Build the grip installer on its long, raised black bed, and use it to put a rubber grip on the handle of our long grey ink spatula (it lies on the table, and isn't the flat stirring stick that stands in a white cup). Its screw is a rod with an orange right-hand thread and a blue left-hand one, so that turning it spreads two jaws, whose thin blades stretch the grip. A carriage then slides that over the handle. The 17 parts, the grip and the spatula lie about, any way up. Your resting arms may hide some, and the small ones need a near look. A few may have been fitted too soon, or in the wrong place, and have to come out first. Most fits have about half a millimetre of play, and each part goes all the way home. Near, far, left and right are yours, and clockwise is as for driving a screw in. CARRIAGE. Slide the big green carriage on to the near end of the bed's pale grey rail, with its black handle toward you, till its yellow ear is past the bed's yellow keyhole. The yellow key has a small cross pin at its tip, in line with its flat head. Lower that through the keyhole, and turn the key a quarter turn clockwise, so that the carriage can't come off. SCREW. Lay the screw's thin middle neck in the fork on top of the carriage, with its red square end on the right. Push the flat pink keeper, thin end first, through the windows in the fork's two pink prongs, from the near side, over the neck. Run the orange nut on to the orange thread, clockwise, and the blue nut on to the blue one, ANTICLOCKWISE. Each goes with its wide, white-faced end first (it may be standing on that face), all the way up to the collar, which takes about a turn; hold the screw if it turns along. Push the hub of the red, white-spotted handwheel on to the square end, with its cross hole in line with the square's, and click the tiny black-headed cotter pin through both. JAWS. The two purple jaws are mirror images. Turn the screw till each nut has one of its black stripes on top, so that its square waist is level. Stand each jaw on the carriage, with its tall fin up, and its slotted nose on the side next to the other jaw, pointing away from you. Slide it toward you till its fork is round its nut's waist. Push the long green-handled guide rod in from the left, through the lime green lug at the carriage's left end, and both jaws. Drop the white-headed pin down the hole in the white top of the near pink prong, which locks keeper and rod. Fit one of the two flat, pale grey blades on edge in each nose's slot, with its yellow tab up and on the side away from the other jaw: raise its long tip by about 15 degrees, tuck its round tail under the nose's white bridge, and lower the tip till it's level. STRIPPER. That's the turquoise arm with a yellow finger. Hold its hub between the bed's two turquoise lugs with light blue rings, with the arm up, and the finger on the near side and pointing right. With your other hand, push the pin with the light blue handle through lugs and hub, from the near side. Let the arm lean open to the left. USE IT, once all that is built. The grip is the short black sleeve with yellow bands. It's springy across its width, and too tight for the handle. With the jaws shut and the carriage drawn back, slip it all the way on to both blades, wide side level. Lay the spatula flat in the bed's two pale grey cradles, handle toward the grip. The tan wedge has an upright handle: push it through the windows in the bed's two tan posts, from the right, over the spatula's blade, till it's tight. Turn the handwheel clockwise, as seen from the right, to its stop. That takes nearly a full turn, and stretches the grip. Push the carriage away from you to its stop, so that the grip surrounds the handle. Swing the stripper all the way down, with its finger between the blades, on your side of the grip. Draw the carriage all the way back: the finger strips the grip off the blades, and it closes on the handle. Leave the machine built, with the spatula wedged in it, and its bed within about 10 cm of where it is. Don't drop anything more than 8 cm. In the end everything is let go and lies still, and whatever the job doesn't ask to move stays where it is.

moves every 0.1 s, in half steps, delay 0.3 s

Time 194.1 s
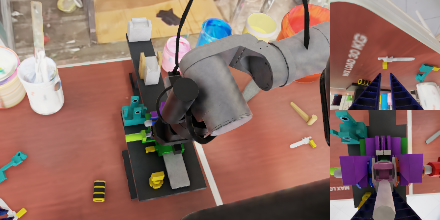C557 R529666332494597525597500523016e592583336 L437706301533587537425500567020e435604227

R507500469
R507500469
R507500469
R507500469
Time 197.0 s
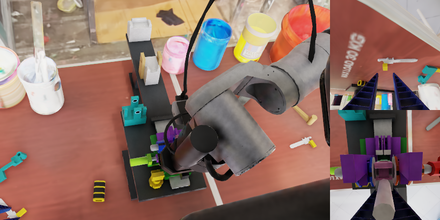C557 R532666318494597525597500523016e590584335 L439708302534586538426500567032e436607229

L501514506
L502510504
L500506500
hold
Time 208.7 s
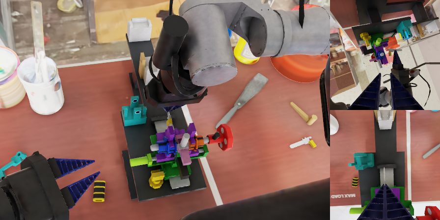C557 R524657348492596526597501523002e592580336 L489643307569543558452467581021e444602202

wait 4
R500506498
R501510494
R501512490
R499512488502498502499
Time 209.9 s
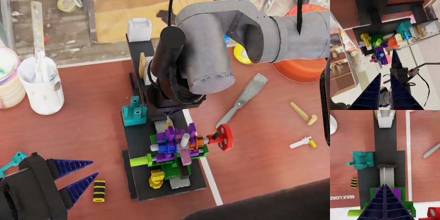C557 R524659347493596527597500523002e591581336 L488644307569543558452467581021e444601202

R500510498
R500510498
R500512498
R500512498
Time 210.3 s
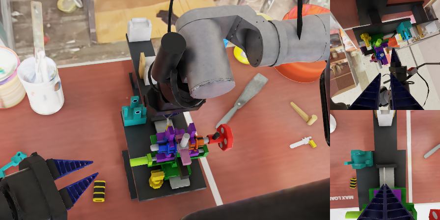C557 R524661347493596527597500523002e591583336 L488644307569543558452467581021e444601202

R501508492
R501502488
R501500490
R501502492
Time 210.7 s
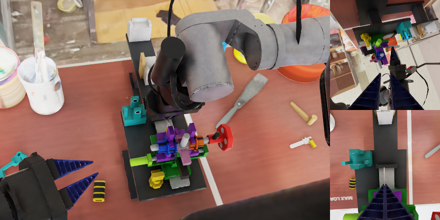C557 R524663347493596527597501523002e591584335 L488644307569543558452467581021e444601202

R501502490
R503502490
R501504494490500497498
R500508498482500496499
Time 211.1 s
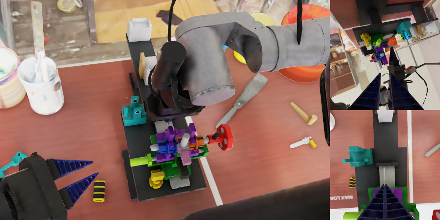C557 R524663345493596528597501523002e591584335 L488644307569543558452467581021e444601202

R500506502482502496499
R500508502482502496499
R498508502480502496498
R498508502482502496498
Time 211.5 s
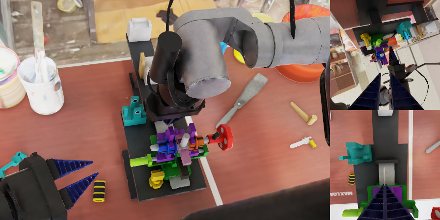C557 R525664344495598522597500524002e591584335 L488644307569543558452467581021e444601202

R500508502482502496498
R500508500480500496499
R500508502482502496499
R500504502490502499499
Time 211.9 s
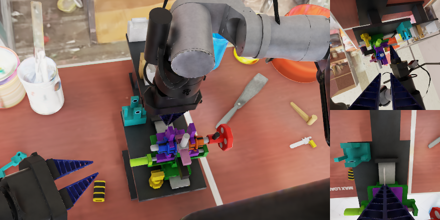C557 R524665345498600507597500524002e587586334 L488644307569543558452467581021e444601202

hold
hold
hold
R498500498500500500514
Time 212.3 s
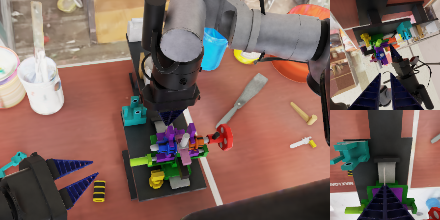C557 R524666345501600498597500523002e584587333 L488644307569543558452467581021e444601202

R498500500500500500507
hold
hold
R500490498
R500482500
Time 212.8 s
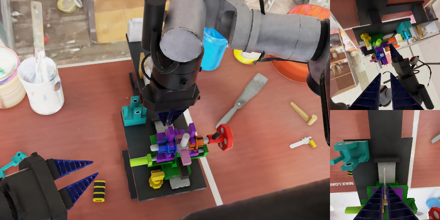C557 R524667345501600498597500523009e584587333 L488644307569543558452467581021e444601202

R500462502
R500448502
R535474508
R573506512502498500500
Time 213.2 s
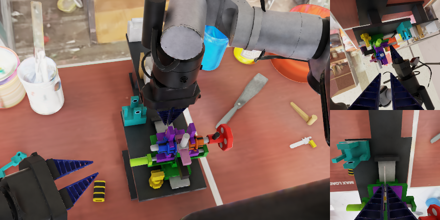C557 R524664345501600497597500523008e585586334 L488644307569543558452467581021e444601202

R607536514500496500500
R619548513500494500500
R629554514500494498500
R627552514
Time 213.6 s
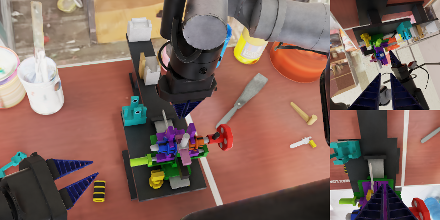C557 R534661347500600498597501524008e595584336 L488644307569543558452467581021e444601202

R627550516500496500500
R627552516500494500500
R627552514
R627552514500496498500e583514461
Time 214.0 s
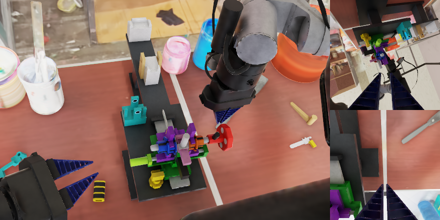C557 R557670351500600499596500527008e615586335 L488644307569543558452467581021e444601202

R629550516e575514458
R625550514498498500500
R629550518500498500500
R629550516500498500500
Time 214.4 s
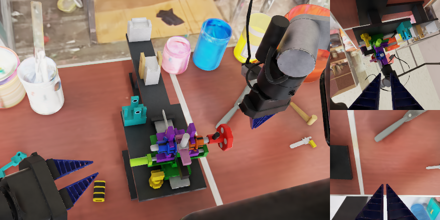C557 R584680355500600499595500532008e635588328 L488644307569543558452467581021e444601202

R633552517500498498500
R631552516500498498500
R621546515
R613540514500500498500
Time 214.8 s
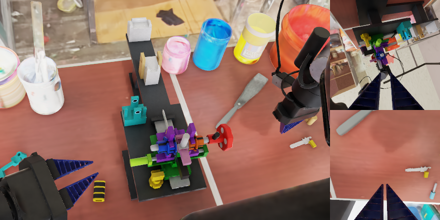C557 R613692359499600499593501536008e647589320 L488644307569543558452467581021e444601202

R591532514
R573528510e499530490
R547520507e499526492
R534514502500500500500
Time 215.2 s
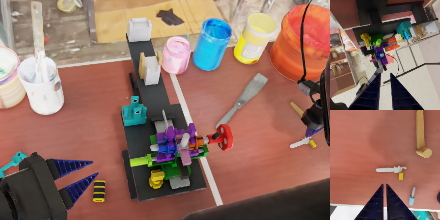C557 R636701362500600499592500539008e651592316 L488644307569543558452467581021e444601202

R514506502
R504502500
hold
hold
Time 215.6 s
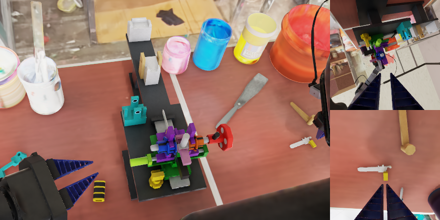C557 R645704363500600500592500539008e651595314 L488644307569543558452467581021e444601202

R500508502500502500525
R500514502500502500525
R498518502500500500515
R500518502
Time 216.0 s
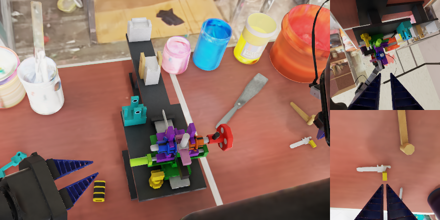C557 R646705363500600500592500539013e650596314 L488644307569543558452467581021e444601202

R502526500
R504532498
R502530498
R504524498
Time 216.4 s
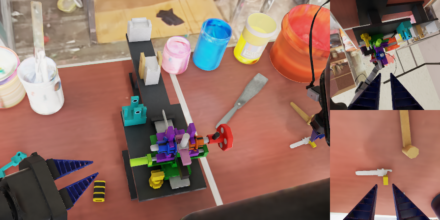C557 R645708364500600500592501538032e649598315 L488644307569543558452467581021e444601202

R502516500
R502510500
R502506498
hold
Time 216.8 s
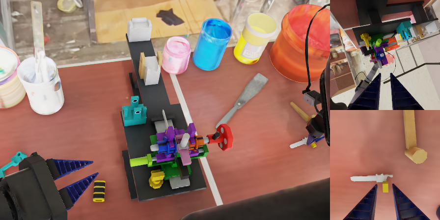C557 R645714364500600500592500539032e645603316 L488644307569543558452467581021e444601202

hold
hold
R500500500500500500468
R500500500500500500468
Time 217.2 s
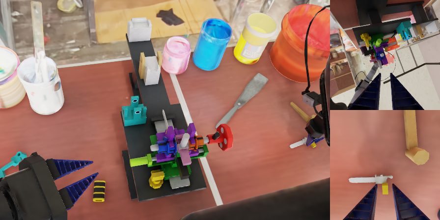C557 R646715364500600500592500538032e644604316 L488644307569543558452467581021e444601202

R500500500500500500481
R500500500500500500490
R500500500500500500490
R500500500500500500490
